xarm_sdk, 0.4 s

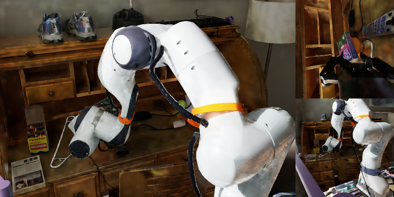R 745 -15 80, 77 -58 -25, -20 15 -97, 66. Camera -272 450 715, 73 -53 -43, -58 -81 0
arm.set_servo_cartesian([745.3, -14.7, 79.9, -104.4, -0.2, -127.0])
arm.set_gripper_position(666)

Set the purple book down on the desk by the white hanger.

arm.set_servo_cartesian([767.3, -25.3, 64.1, -105.1, -0.1, -127.0])
arm.set_gripper_position(665)
